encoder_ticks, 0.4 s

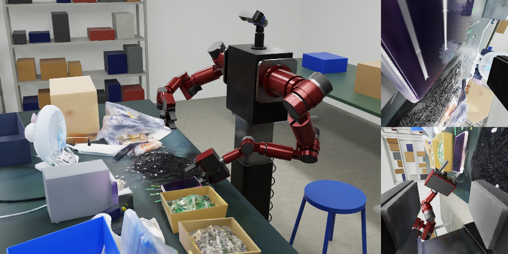R joints 146 -49 9 86 -38 38 1, 369 -156 205, 8 94 -34, -3 -34 -94, 45. L joints -54 -109 138 -113 45 39 -112, 374 143 52, 76 -37 -53, 57 0 82, 78. Camera 945 1676 884, -32 -88 -34, -94 34 0
3704,1493,2155,3025,1615,2477,2057,45,1433,802,3614,762,2565,2494,769,78

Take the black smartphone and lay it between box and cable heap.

3704,1493,2155,3025,1615,2477,2057,45,1486,810,3638,739,2605,2478,761,78
